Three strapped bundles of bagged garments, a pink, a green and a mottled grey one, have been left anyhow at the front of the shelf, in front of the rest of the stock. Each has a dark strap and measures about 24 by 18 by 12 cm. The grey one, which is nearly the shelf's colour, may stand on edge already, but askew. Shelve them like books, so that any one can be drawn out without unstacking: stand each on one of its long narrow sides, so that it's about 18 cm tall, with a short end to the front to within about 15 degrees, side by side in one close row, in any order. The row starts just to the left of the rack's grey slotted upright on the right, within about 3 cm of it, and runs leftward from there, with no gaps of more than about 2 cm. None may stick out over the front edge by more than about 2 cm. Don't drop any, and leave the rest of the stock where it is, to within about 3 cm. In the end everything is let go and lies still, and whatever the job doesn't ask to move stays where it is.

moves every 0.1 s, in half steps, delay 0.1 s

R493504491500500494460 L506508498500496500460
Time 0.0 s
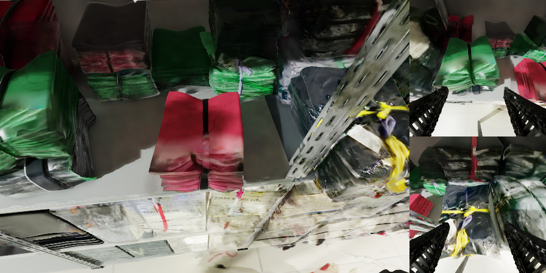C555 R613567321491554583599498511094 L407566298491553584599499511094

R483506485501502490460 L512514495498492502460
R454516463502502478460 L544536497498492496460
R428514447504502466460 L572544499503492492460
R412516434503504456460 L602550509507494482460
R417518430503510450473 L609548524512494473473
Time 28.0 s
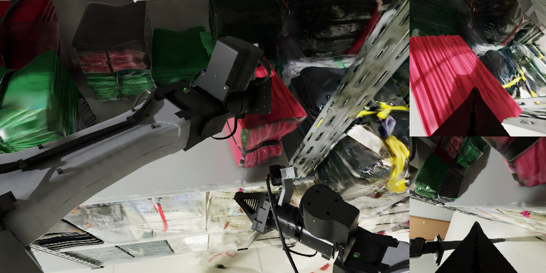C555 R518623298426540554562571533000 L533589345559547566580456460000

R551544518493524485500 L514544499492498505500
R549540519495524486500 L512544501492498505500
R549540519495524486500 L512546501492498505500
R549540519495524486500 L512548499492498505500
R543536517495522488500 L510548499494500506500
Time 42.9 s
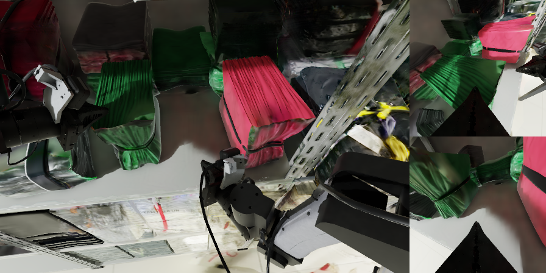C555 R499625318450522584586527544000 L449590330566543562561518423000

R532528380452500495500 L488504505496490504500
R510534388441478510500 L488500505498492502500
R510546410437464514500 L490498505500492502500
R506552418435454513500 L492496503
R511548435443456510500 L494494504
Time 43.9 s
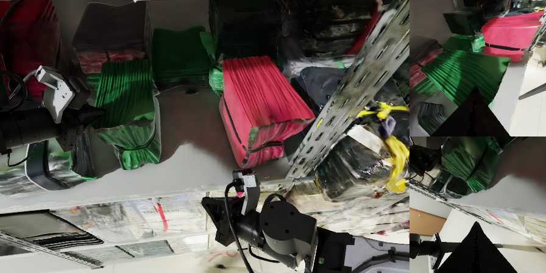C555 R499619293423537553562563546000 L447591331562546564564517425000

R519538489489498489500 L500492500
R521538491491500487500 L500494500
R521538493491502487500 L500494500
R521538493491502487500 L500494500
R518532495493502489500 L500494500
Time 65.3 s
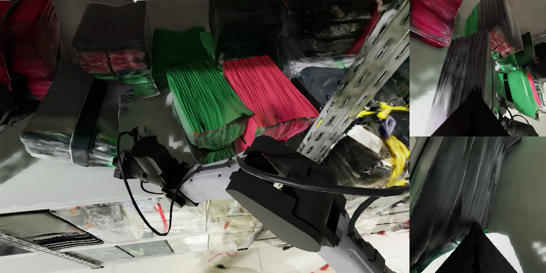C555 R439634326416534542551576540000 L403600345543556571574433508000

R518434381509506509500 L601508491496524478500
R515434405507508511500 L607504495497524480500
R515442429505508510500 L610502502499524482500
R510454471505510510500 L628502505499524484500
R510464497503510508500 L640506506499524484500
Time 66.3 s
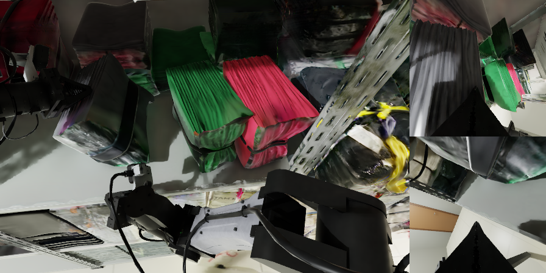C555 R442630299415534540550575543000 L437592348558546567568428490000

R533468518504508506500 L559528494482496495500
R525464516506506506500 L532514498490496497500
R513462517505506508500 L516506501494498498500
R505462518505506508500 L506506502
R505466518506506506500 L504504502
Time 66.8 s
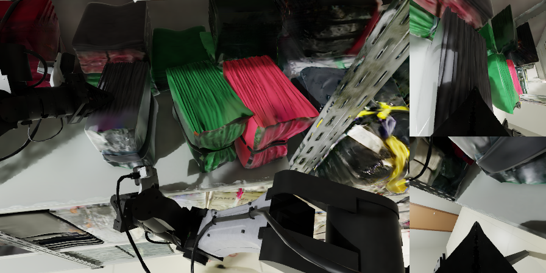C555 R445630298415534540550575543000 L446596347560549563566425496000

R505468518506506506500 L504504502
R505468518506506506500 L504504502
R505472518504506506500 L504504502
R505482514504504504500 L504504500
R505494508 L504504500
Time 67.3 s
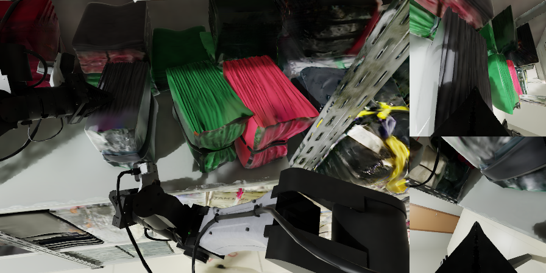C555 R445626300415531542549576543000 L446596347560549563566425496000

R504504502 L504504500
R502504500 L502504502
L502504502
hold
hold
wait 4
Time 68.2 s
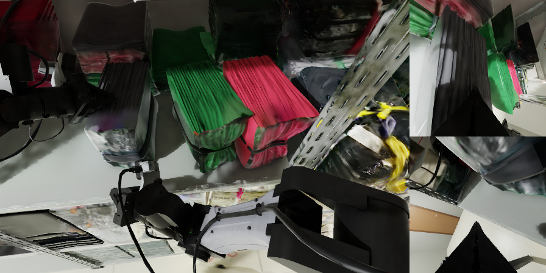C555 R446626300415530543549576543000 L446596347560549563566425496000

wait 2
R516500499500504494540 L494496496504506500540
R534498500503506490540 L489490489506514500540
R576488499507510480540 L465480484520526507540
R610480498512512473540 L435490477529534516540
R641474496514514465540 L415500478543544521534
R655474495517516461529 L409518478548550525515
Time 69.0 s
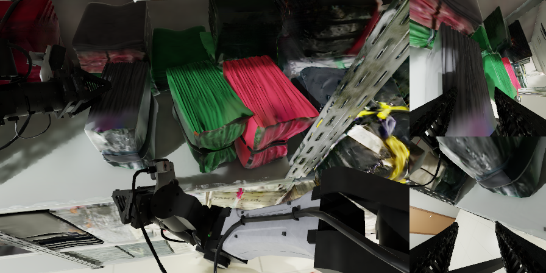C555 R455623300418533546554572544064 L443591347564545563567427484064

R661482493517516455513 L421548478552556530500
R665494491515516451505 L437552480558562530500
R669502490514516447500 L455562481562564532500
R673508488514514445500 L465570484564564531500
R675512486512514443500 L481580483566564531500
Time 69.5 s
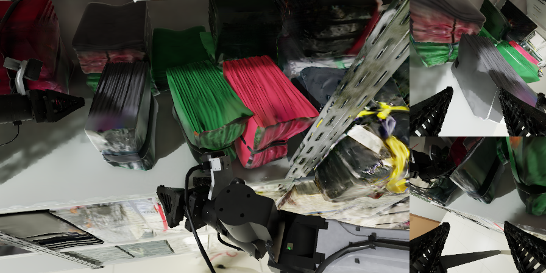C555 R489608298430538560569554547093 L422602348572541556570454445078

R678514484512514441500 L491586485566562531500
R676514482510514441500 L507586486566562529500
R674514482508512440500 L517584489566560529500
R662514483508512444500 L527572490564558527500
R648516482506510446500 L535560488561556522500
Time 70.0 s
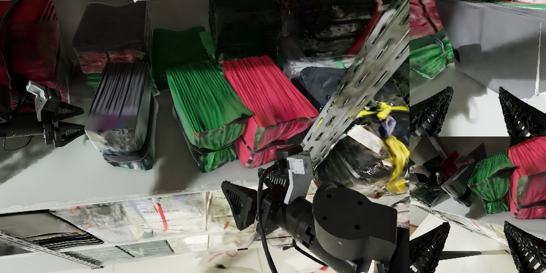C555 R520596296443539572581536546093 L419623350579542544550496414078

R619516484503508454500 L541538489551548518500
R597508487503506462500 L543524487543542513500
R565500492502502472500 L535510484530532506500
R541492493501500480500 L523504486520522501500
R517496491497496486500 L515504483508514495500
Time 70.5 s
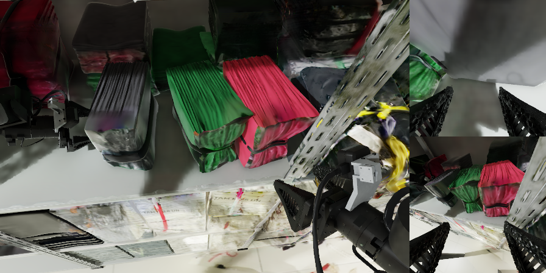C555 R541592296455539580589519541093 L424630352583543536524531408078

R503502490495494490500 L514504479501508492500
R499504490494494494500 L512504479495506490500
R499502492494496496500 L512502479493504487500
R499502492494496496500 L512502479491504487500
R499502492494496496500 L512502479491504487500
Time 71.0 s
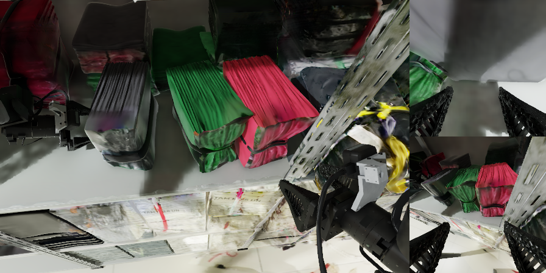C555 R542592296456539581590515541093 L425630352583543536520537409078

R496502494494496498500 L511500481491502487500
R496502496496496498500 L509496487495502490500
R496504498 L505494492496500494500
R498506500 L502496494
hold
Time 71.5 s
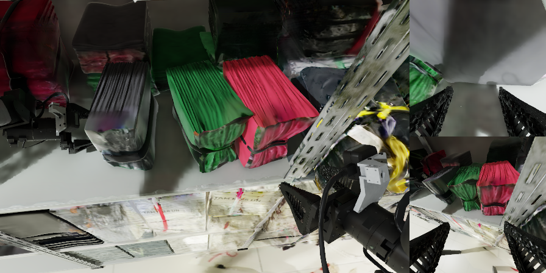C555 R542591295455541579589515543093 L426631350585541533520533408078

hold
hold
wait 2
L522500506502500500500
L543496513506502498500
L566488509502506494500
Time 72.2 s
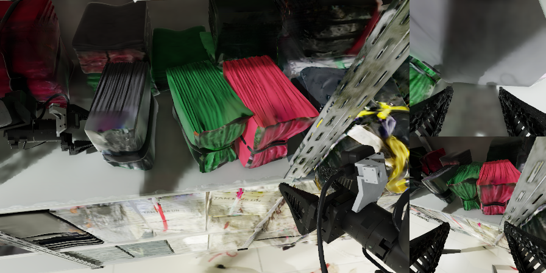C555 R542592295455542579589515543093 L426631349586540533521531407078

L580472508501510488500
L584462506501510488500
L602462501499512486500
L614460500499514486500
L616460500501514488500
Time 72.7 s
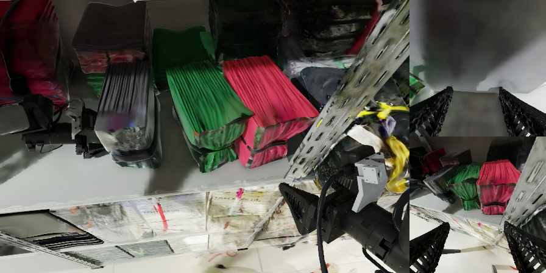C555 R542592295455542579589515543093 L438634348589537527520523405078

L606458501501512490500
L602458499501512488500
L611454494501516486500
L623450487501520484500
L626452483501524486500
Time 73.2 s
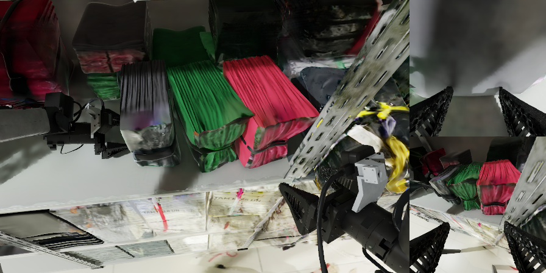C555 R542592295455542579589515543093 L449633347591534523519516403078

L632452479503528486500
L622458476503526488500
L606464475503522492500
L526476494506508502500
L463488509511496511500
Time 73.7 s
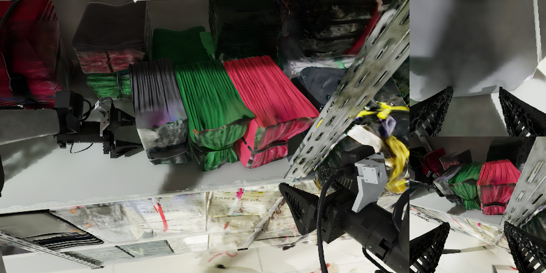C555 R542592295455542579589515543093 L455632347592532520518509402078

L467486510511498511500
L473484514511498511500
L481482519513498509500
L487484519513498509500
L489486517511498509500
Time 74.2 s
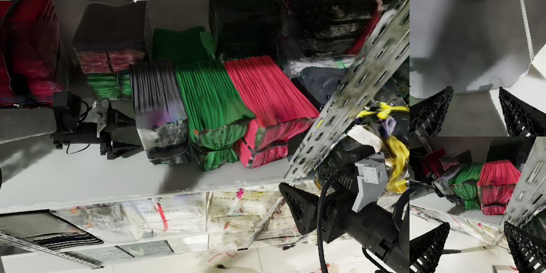C555 R542592295455542579589515543093 L454632346592533520518509402078

L489486517511498509500
L491486517509498509500
L491488513508498507500
L493490508506498504500
L498492502
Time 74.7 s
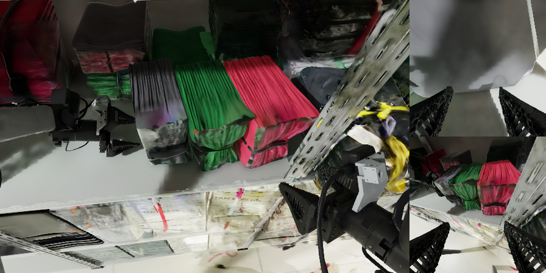C555 R542592295455542579589515543093 L453632347591535521518513402078

L500490502
L500490500
L502490500
L502496500
hold
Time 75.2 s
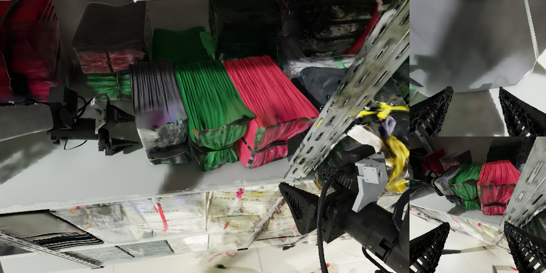C555 R542592295455542579589515543093 L452630348591536522518515403078

L502504498
L502504496
L502504496
hold
hold
hold
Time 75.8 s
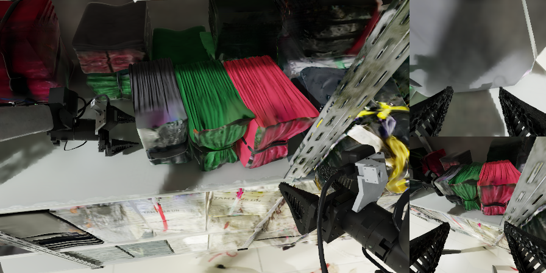C555 R542592295455542579589515543093 L452631347591536522518515403078

hold
hold
L495494490494498502515
L487488479490494505515
L473464452483486511508
